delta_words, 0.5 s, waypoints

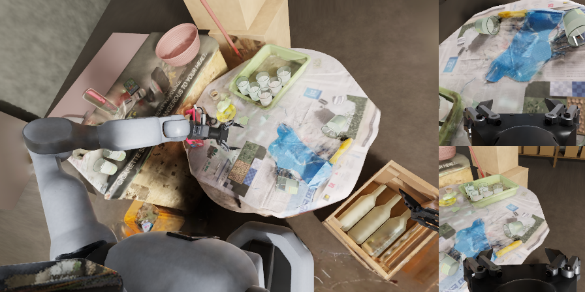R 265 561 103, -15 58 80, 98 0 18, 90. L -187 738 393, 62 77 10, -31 37 -88, 89. Camera 868, -33 84 42, 93 37 0

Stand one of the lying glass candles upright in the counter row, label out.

L right 93 down 53 near 181 tipnear 13 cw 4 tipright 13 open 1
